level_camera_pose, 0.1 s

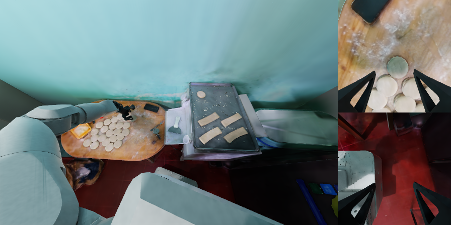R 397 1162 -243, 12 94 33, 94 0 -34, 89. L -380 863 504, 32 94 13, 38 0 -93, 89. Base. Head 18 58. Camera 925, -1 85 53, 100 1 0
R599791189512594533594500466089 L405716376532594513538500407089 B500500500 E500500

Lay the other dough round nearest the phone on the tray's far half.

L404717376532594513538500407090
